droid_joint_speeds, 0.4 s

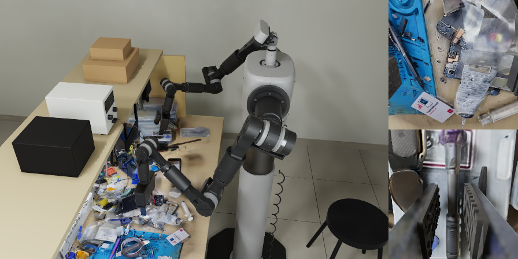R joints -52 73 51 -88 30 95 26, 560 -218 55, 24 5 -97, 20 -98 0, 18. L joints -111 -90 104 -110 -5 131 -12, 479 430 117, 0 2 -100, -7 -100 -2, 80. Camera 111 1552 1314, 12 -82 -56, -99 -14 0

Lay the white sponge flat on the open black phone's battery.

[-0.02, -0.15, 0.02, -0.54, 0.04, 0.18, 0.19, 0.75, 0.13, -0.02, 0.44, -0.18, -0.11, 0.02, 0.54, 0.00]
